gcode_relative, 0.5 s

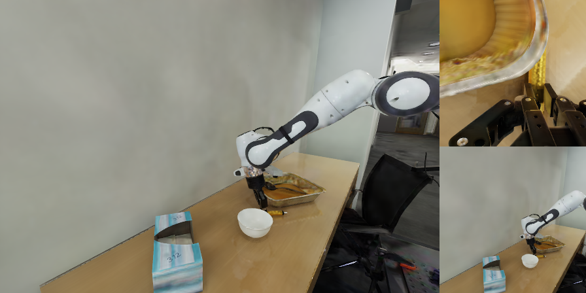R 619 -30 21, -31 -5 -95, -60 79 15, 19. Camera 380 676 475, 54 -81 -23, -83 -56 1

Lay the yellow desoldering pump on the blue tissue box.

G91 G1 X-2.5 Y2.8 Z34.4 A-0.1 B0.1 C-0.1 S0.0
